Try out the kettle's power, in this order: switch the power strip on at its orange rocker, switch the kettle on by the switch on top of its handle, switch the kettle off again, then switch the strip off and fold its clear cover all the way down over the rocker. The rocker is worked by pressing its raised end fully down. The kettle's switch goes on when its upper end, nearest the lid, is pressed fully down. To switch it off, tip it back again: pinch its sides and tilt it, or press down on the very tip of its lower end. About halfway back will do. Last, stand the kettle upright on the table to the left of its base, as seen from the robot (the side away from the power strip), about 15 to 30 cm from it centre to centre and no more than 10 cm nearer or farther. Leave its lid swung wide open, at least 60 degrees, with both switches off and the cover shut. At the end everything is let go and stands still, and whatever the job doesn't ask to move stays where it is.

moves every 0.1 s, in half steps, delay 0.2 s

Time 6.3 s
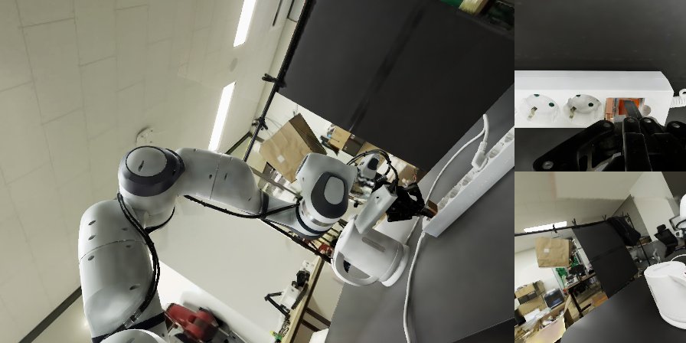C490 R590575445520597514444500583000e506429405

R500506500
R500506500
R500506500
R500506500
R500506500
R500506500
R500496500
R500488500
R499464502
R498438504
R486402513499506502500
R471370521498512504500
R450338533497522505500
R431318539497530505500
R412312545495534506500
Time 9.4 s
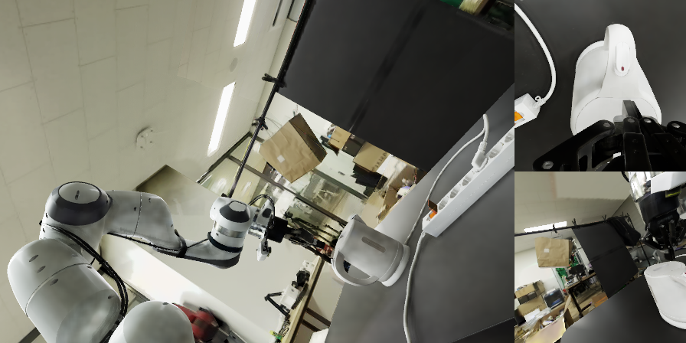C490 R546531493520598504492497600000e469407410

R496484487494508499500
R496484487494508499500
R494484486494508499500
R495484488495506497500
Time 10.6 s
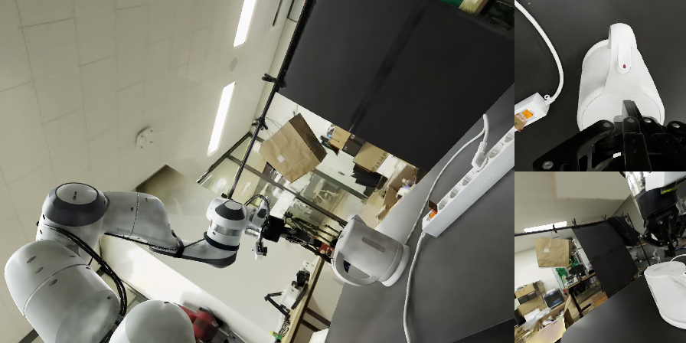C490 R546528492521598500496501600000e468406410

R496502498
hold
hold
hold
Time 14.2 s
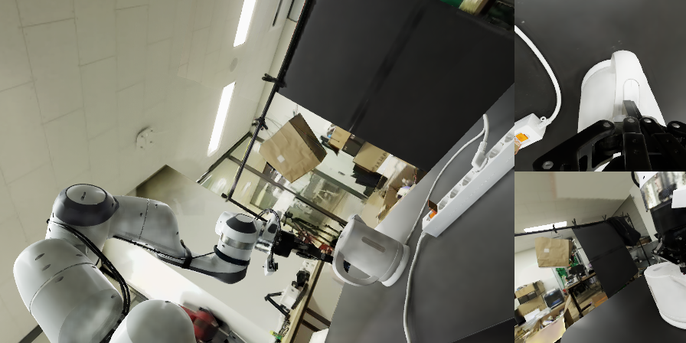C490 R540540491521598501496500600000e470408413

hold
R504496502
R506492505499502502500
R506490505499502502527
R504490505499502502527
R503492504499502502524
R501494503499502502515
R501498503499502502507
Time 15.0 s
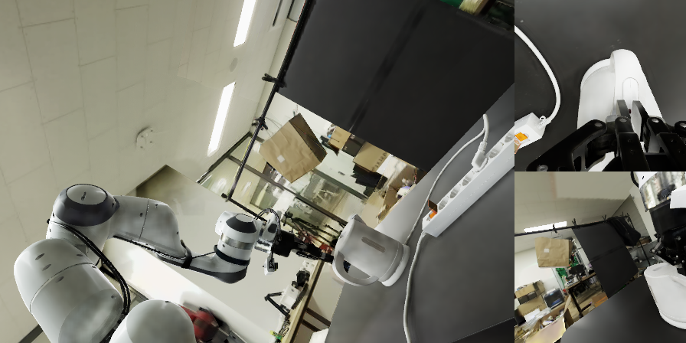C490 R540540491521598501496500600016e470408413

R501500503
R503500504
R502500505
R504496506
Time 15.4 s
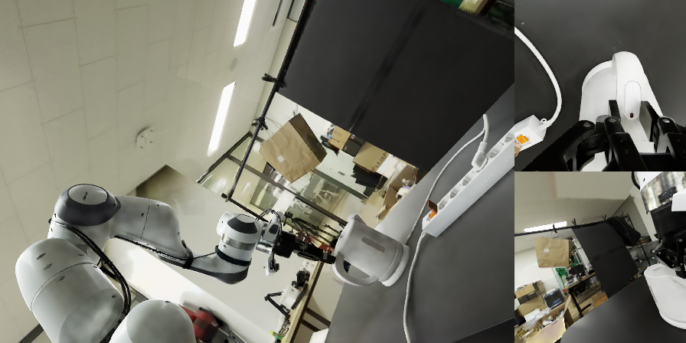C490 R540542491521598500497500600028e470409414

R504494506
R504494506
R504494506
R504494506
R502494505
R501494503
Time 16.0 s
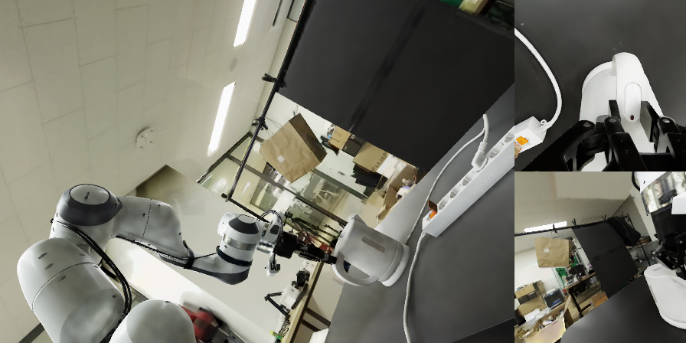C490 R540542491521598500497501600028e471409414

hold
hold
hold
hold
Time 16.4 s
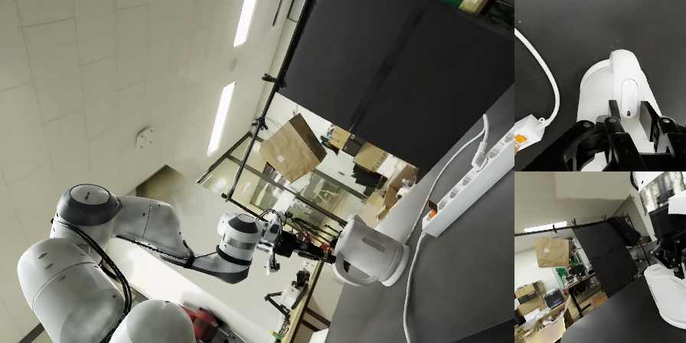C490 R541542492521598501497500600028e471409414

hold
hold
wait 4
R499500497500500500473
R499500497500500500473
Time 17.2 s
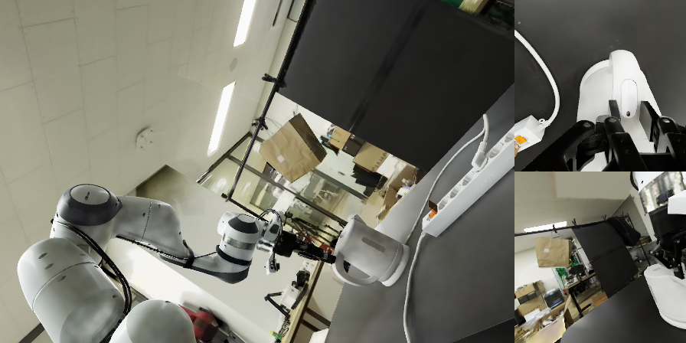C490 R541542492521598501497500600028e471409414

R499500497500500500476
R499500497500500500484
R499500497500500500485
R499500497500500500485
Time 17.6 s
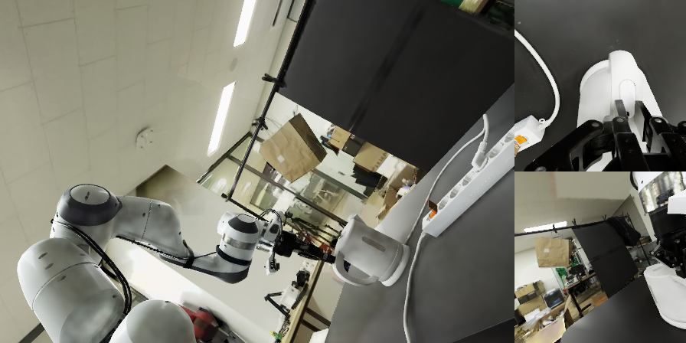C490 R541541492521598501497500600016e471409414

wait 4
R496498498500500496490
R496498498501500489490
R495496497501500480490
R494496499502500474490
R492496498503500468490
R492496498505500469490
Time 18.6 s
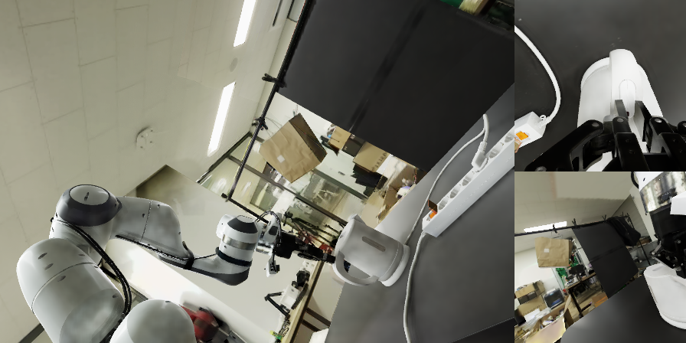C490 R541541492525597500497501600016e470409414

R492496498506500470490
R492496498506500471490
R494496499506500476490
R494496499506500479490
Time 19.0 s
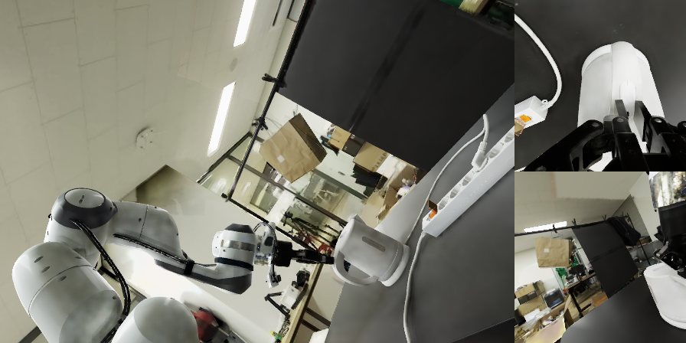C490 R540541492540592500497502600016e467408415

R496498498505500487490
R496498498505500491490
R498498499505500496490
hold
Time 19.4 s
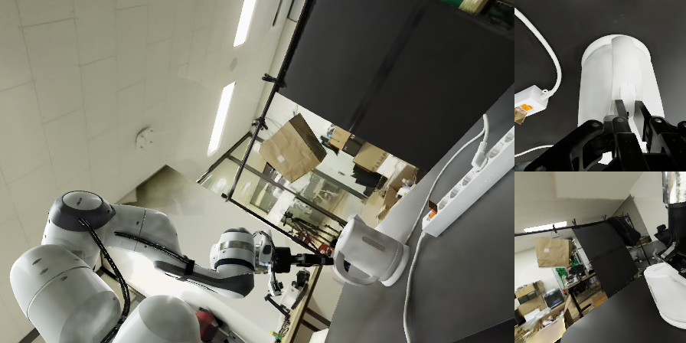C490 R539541491549587500497501600016e465408415

hold
hold
hold
hold
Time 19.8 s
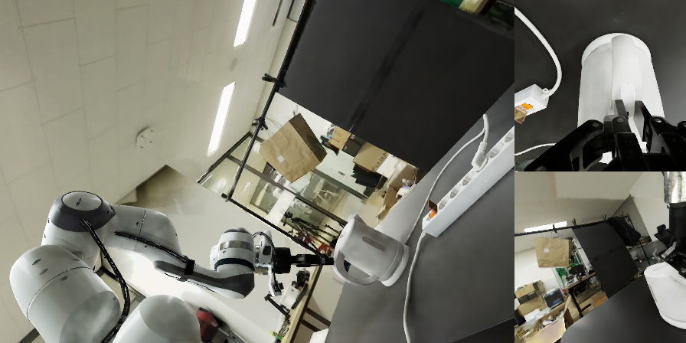C490 R539541491550587501497501600016e465408415

hold
R498498504
R498498504
R498498504
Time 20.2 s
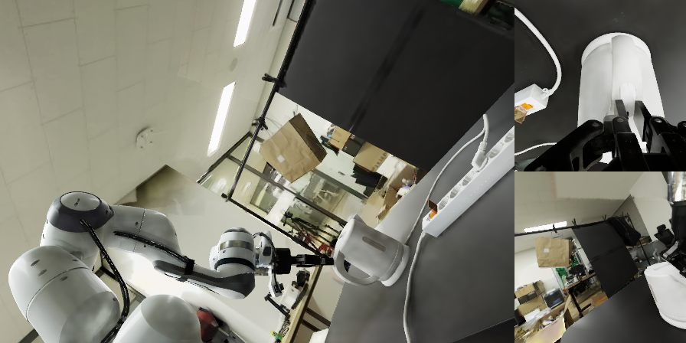C490 R539541491550587502497500600016e465408415

R498498504
R498498504500500500514
R498498504500500500512
R498498504500500500512
hold
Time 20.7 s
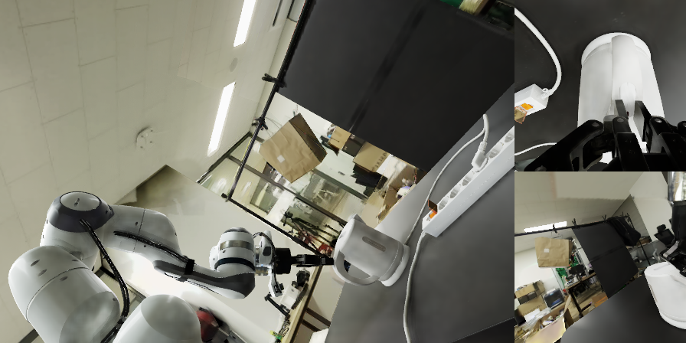C490 R539541491550587502497499600020e465408415

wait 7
R500494500
R500484500
R503458499
R505434496499500502500
R523428480496494507473
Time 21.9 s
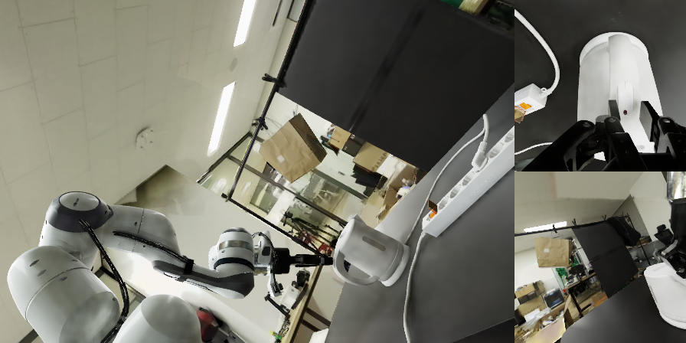C490 R539540492550587502497499600028e464407414

R541434463495490511473
R571456435490484520476
R592476412488478528485
R606490402486474531494
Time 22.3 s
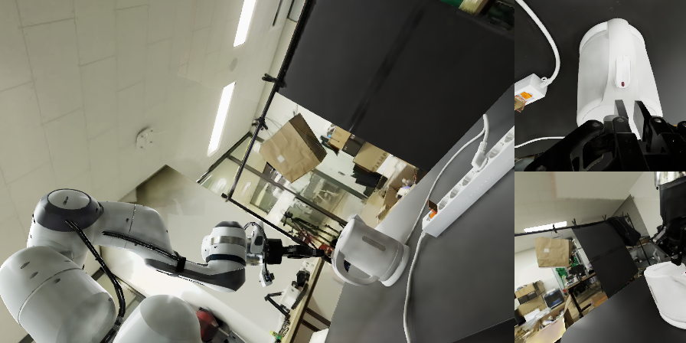C490 R542532490547588503495499600011e464405409

R585494426492476525500
R594494431494474526500
R566496462495480518500
R586502450492476525500
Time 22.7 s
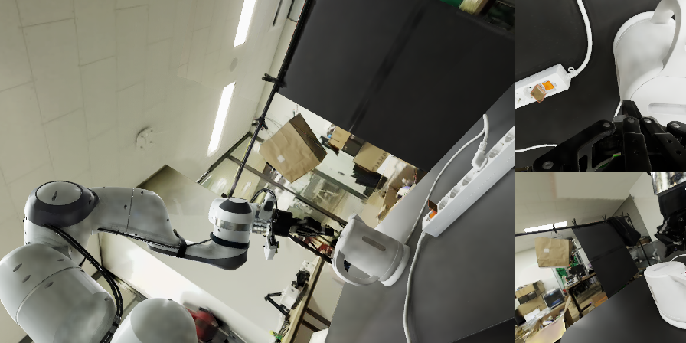C490 R556530475533594501486504599000e467404405

R606508433488472532500
R625522422485468537500
R638534418486466540500
R628562429485466542500
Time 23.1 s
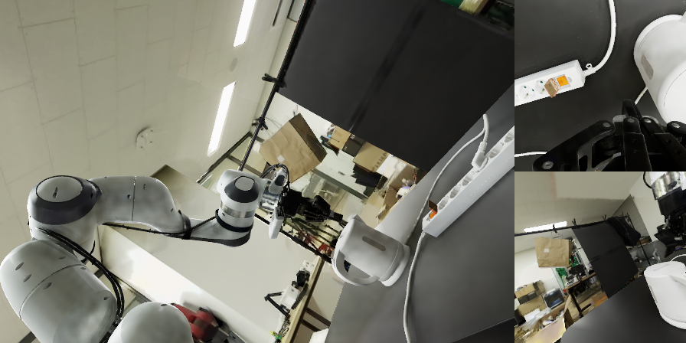C490 R567529465520598501474505597000e472406404

R615586442486464545500
R592618461487466543500
R576638474487466543500
R560640488491472536500
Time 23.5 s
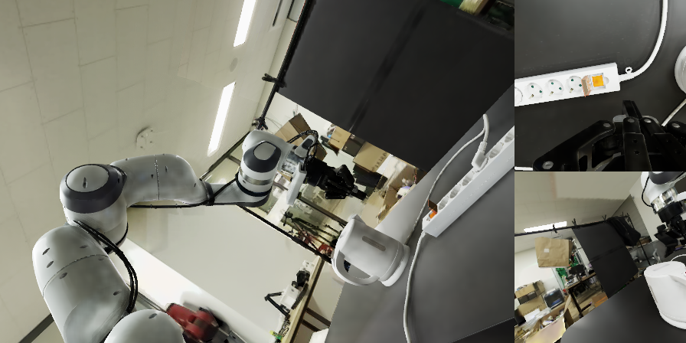C490 R582536450500600494459505591000e487414408

R552634495494476530500
R541610503498484521500
R535588507502490514500
R527560509503496508500
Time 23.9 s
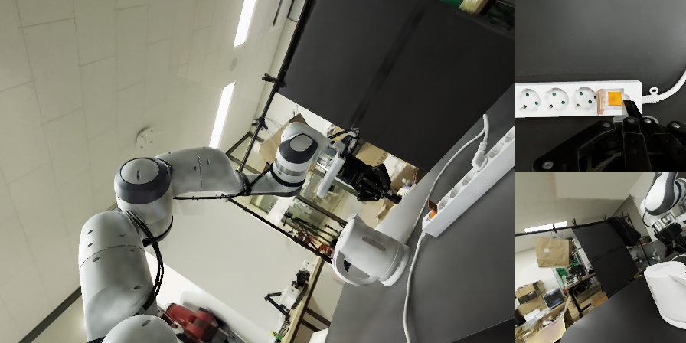C490 R588556445484598486446503584000e502429414

R522538509504498505500
R518518509504498505500
R516506508
R515502505
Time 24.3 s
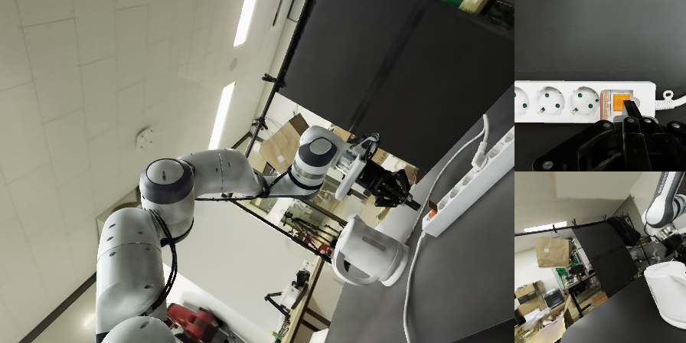C490 R590566445481597484444502583000e508438416

R513502505
R512504504
R511504501
R507504499
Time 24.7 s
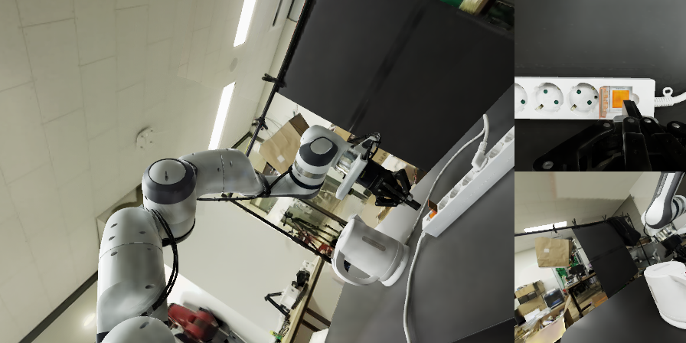C490 R590566446481597485444501583000e508439416

R504504502
hold
hold
hold
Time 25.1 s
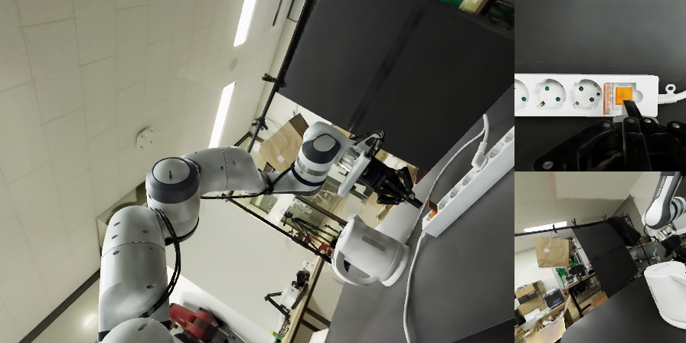C490 R592566446479597486443500582000e510440416

hold
R499498497
R499498497
R499498497
R499498497
R499498497
R495504493
R491508491
R487520486
R485530486
R487534486
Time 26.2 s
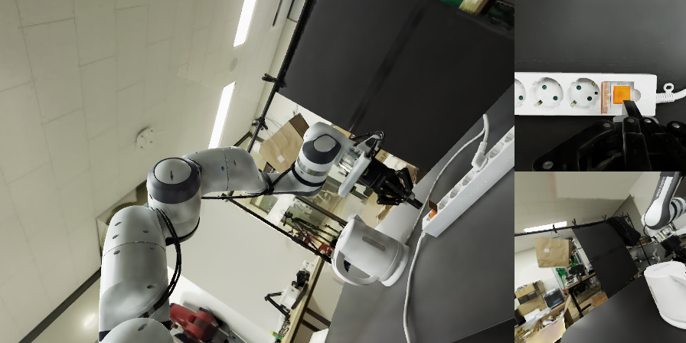C490 R591567446479597487443499582000e510441416

R494536490
R501532494
R504528497501500494500
R505526498501500494500
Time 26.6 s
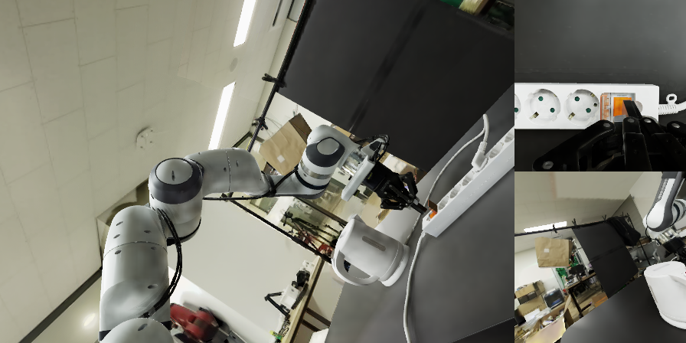C490 R589570445477596485443499582000e510442416

R505524498501500494500
R505524498503500495500
R507524499503500495500
R506520501503500495500
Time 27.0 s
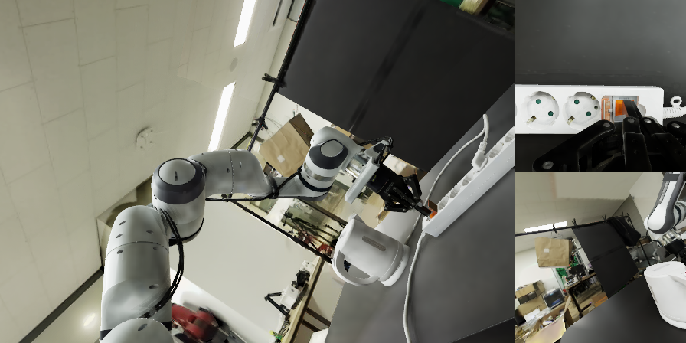C490 R589573445477596485443499582000e511443416

R506516501503500495500
R506512501503500495500
R508510502503500495500
R508510502503500495500
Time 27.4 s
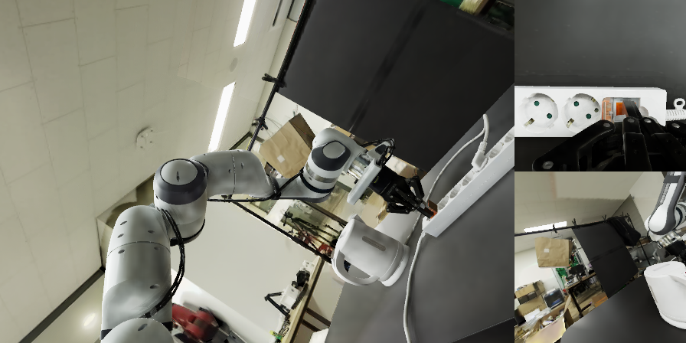C490 R589574444477596485443499582000e511443416

R508510502503500495500
R506510501503500495500
R503510499
R499508497
R495506497
R493506496
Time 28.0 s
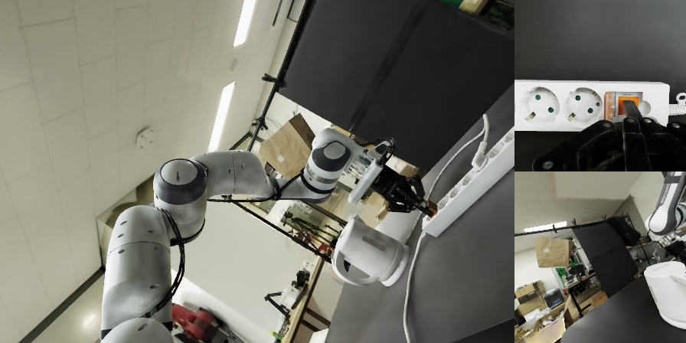C490 R590575445480597486443500582000e511443416

R493506496
R493506496
R493506496
R493506496
R493506496
R493506496
R493496496
R493488496
R493464496
R493440496
R498422490
R501408485
R509420464
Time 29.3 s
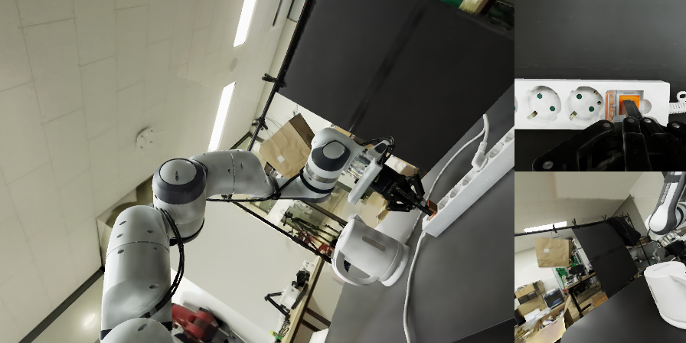C490 R591573445481597487443500582000e511443416

R517438446
R517470441495498504500
R515496445495498504500
R506514467495498504500
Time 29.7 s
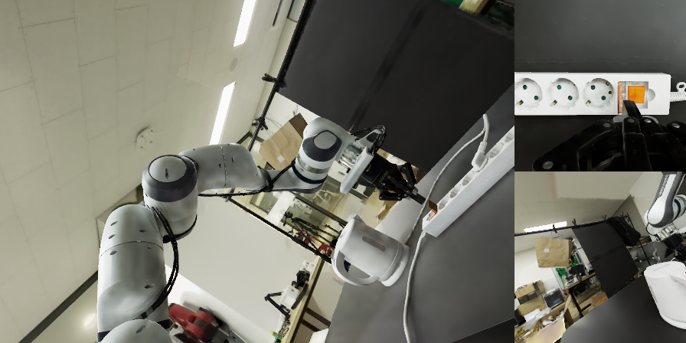C490 R595566442482598489444499583000e510439413

R500528487495496504500
R494524508495496502500
R490514524
R489502535
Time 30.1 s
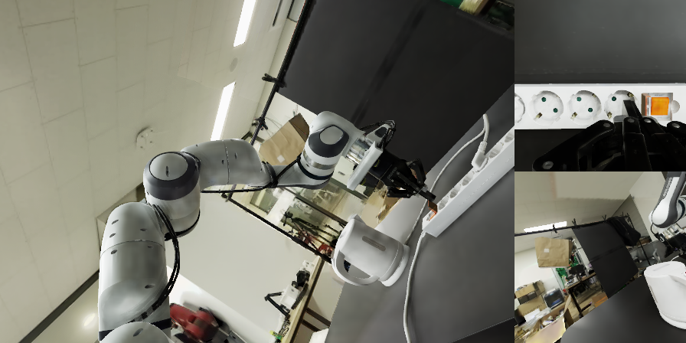C490 R595569436480597488445499583000e512440412

R485492537
R485490537
R484490537
R485494529
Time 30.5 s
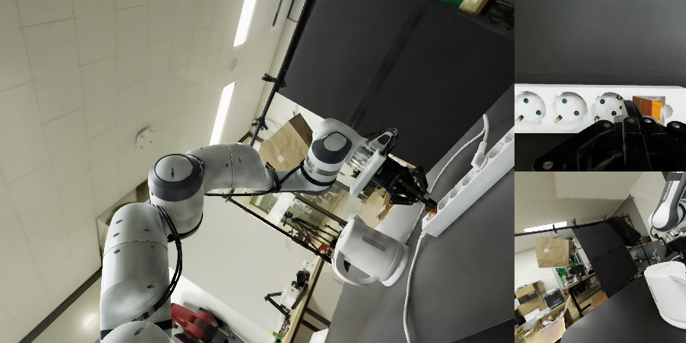C490 R593572440479597488443498582000e512442413

R486496524
R492498516
R495500509
R499502506
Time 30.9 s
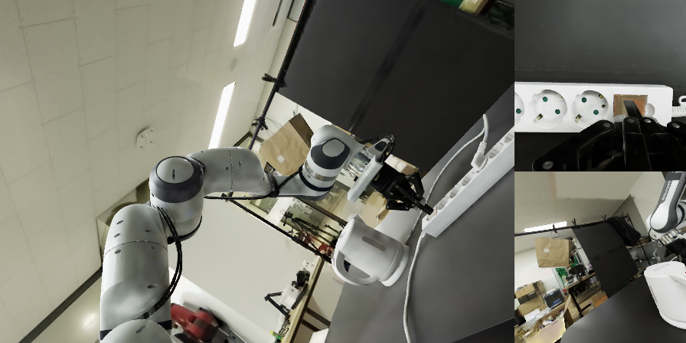C490 R590573444480597488443498582000e511442415

R499506506
R499504506
R499504506
R499504506
R499504506
R499504506
R499504506
R500504504
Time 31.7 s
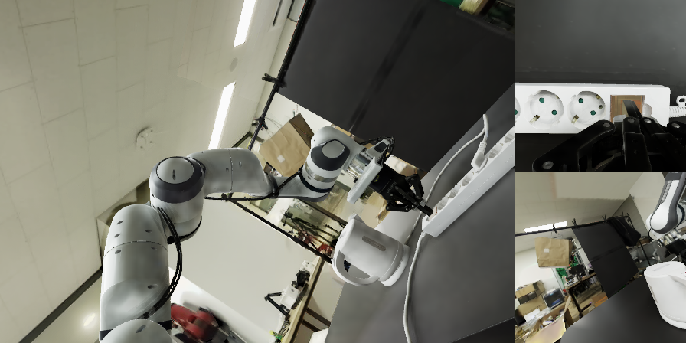C490 R590573444480597488443498582000e511442415

R499504502
R500504500
R500504500
R500504500
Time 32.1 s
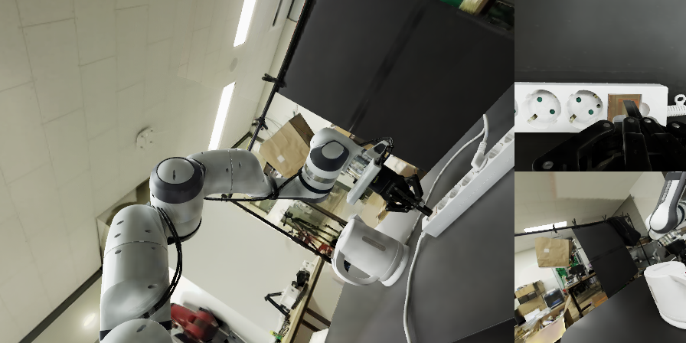C490 R590573445480597487443499582000e511442415

R500504500
R500504500
R501504498
R501504498
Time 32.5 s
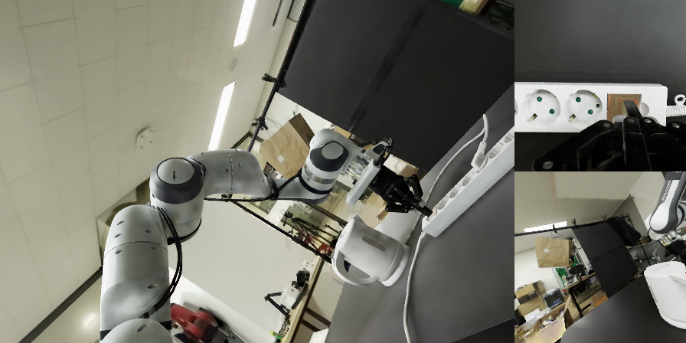C490 R590573445481597486443500582000e511442416

R501504498
R501504498
R501496498
R501486498
R500462500501502503500
R498438499
R480418508503522511540
R461400514507540517540
R441400524512558524537
R429408525517568529528
R421420523519572532520
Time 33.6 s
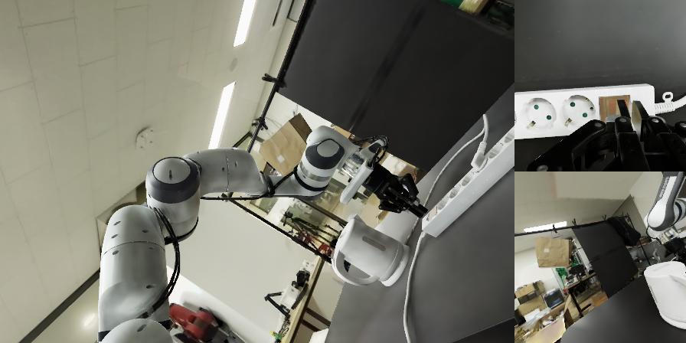C490 R587569447476597490453498588016e510440415

R413428521520574535511
R410430522520576535500
R409426525520576535500
R408422527520576535500
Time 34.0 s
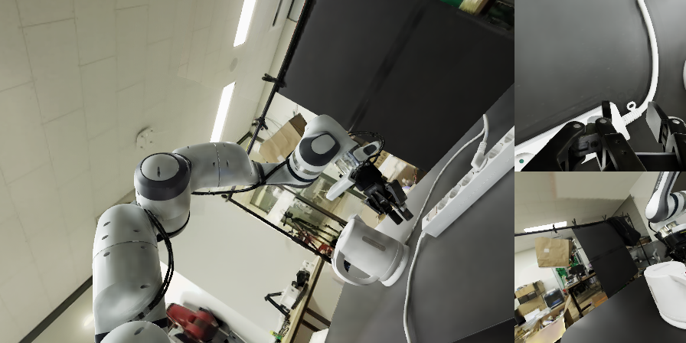C490 R578563451463593508489487599041e508435411

R407418529521576533500
R409418530519576532500
R411418529520576531500
R414422528519576528500
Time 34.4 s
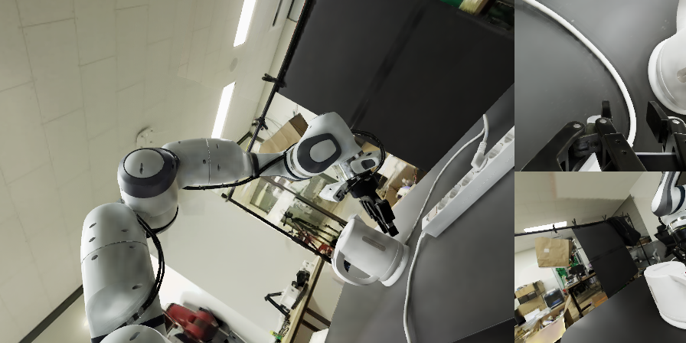C490 R567559456456584531531482593041e506429406

R415424526518578527500
R416424524518578527500
R418422524519578525500
R418422524517576524500
